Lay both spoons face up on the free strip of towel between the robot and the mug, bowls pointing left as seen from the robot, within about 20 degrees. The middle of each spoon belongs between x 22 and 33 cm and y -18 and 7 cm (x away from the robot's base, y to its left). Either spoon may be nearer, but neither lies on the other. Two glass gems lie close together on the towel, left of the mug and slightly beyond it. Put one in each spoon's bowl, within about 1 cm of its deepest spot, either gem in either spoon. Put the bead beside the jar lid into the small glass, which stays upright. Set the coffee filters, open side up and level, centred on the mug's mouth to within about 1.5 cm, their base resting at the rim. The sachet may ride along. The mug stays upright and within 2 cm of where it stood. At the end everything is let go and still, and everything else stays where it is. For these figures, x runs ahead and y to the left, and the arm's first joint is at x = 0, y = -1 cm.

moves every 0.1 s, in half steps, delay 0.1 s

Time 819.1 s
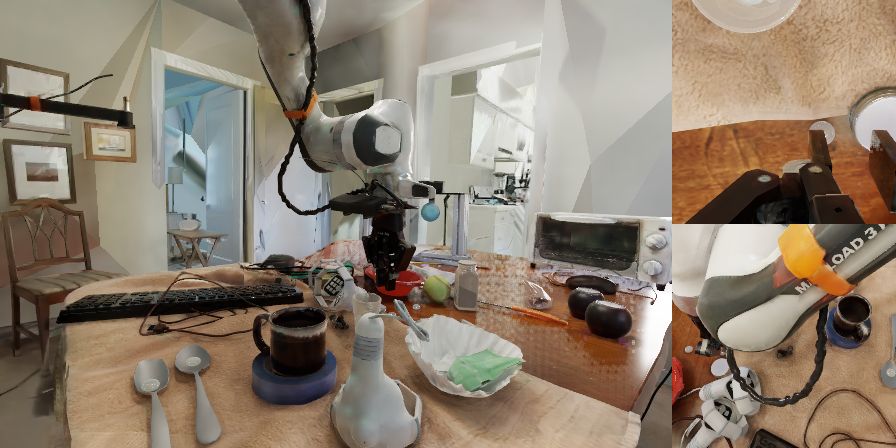C505 R526548418500600502447498585023e450423345

R525528507494498502500
R521524506494496502500
R518522505494496500500
R518520503494496500500
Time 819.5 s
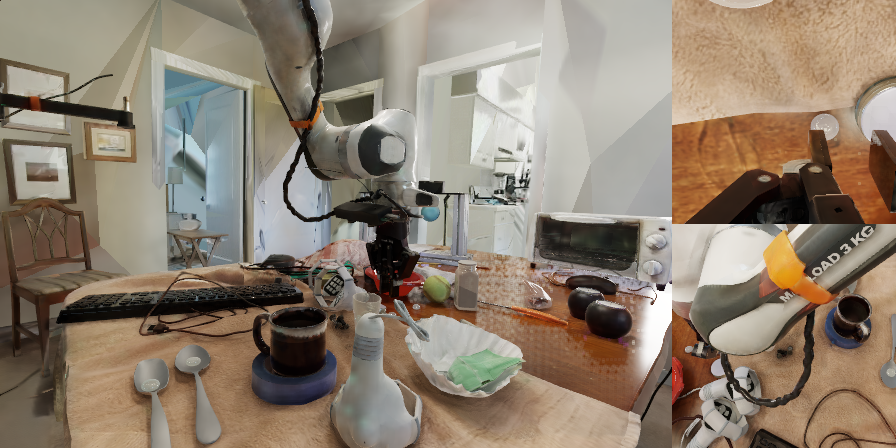C505 R528551419500600502447498585023e452426346

R518522503494498500500
R518522503494498500500
R516520504494498500500
R515514502494498500500
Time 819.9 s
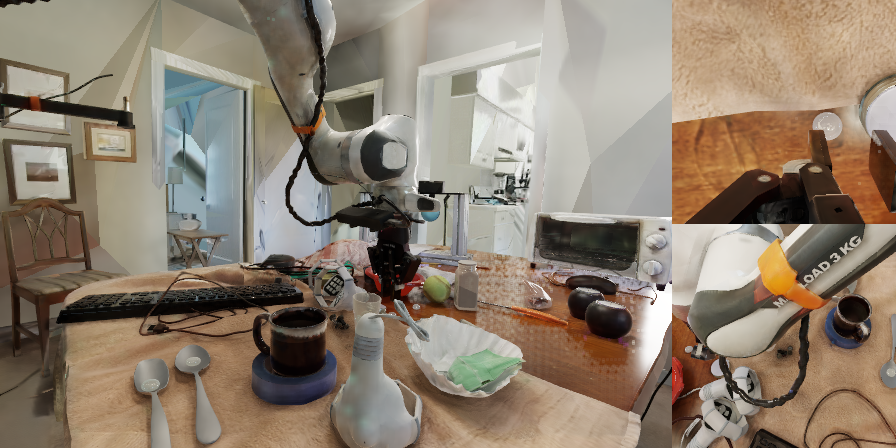C505 R529553420500600502447498585023e453428347

R513510500494498500500
R510506499494498500500
R510504497494498500500
R510504497494498500500
